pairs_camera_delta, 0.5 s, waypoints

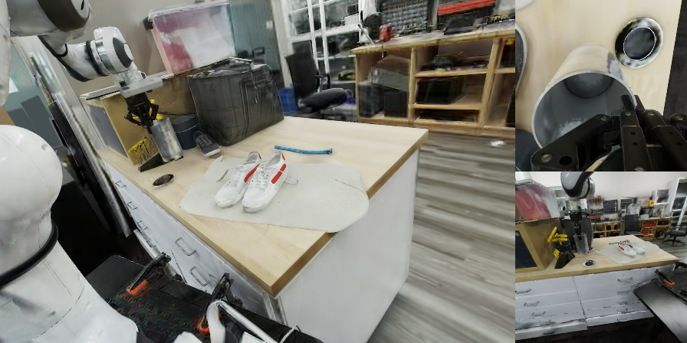R -407 -157 988, 23 85 47, -70 48 -52, 4. Camera 431, -21 -86 -46

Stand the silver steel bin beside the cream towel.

position x=+79 y=+47 z=-98 rotation rx=-0.8 ry=+0.0 rz=+0.9 grip=-4
